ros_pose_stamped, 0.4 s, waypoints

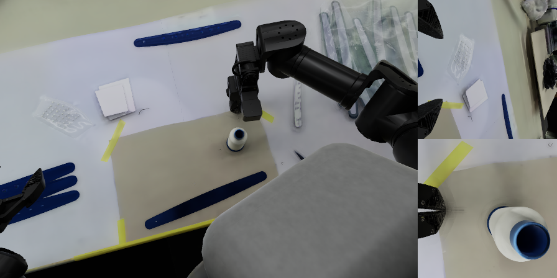R 427 -122 12, -13 4 -99, 20 98 1, 0. L 385 454 216, 77 -28 -58, -37 -93 -4, 92. Camera 155 63 860, 24 -8 -97, -30 -95 0
right_pose: {position: {x: 0.4265, y: -0.1216, z: 0.0124}, orientation: {x: -0.098, y: -0.993, z: -0.014, w: 0.069}}
right_gripper: {position: 0.0003}
left_pose: {position: {x: 0.3852, y: 0.4544, z: 0.2157}, orientation: {x: 0.871, y: -0.176, z: 0.454, w: 0.070}}
left_gripper: {position: 0.0924}

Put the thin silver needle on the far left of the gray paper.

right_pose: {position: {x: 0.4261, y: -0.1194, z: 0.0288}, orientation: {x: -0.101, y: -0.992, z: -0.012, w: 0.070}}
right_gripper: {position: 0.0000}
